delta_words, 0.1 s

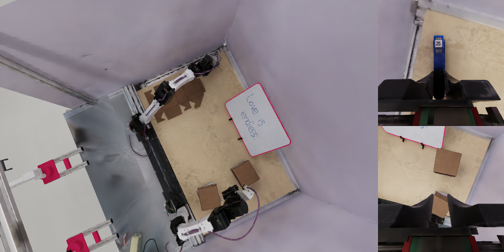R 239 1157 -244, 47 77 43, 67 0 -74, 39. L 141 1457 541, 51 74 43, 64 0 -77, 26. Camera 1490, 0 100 9, 100 0 0

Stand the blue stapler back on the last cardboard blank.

R right 0 tipaway 0 open 1 L left 32 up 28 near 25 tipaway 2 cw 1 tipright 2 close 14
